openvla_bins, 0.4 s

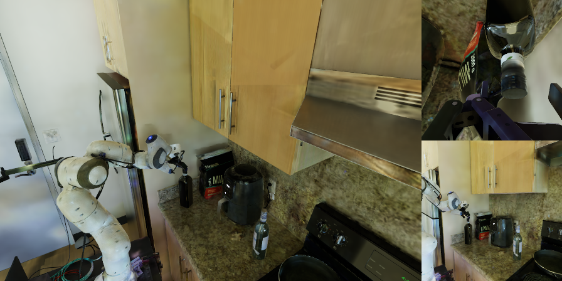R -184 177 1405, 38 56 74, -76 -27 59, 70. Camera 1056, 0 -91 -42

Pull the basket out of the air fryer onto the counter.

146 136 101 125 133 136 203
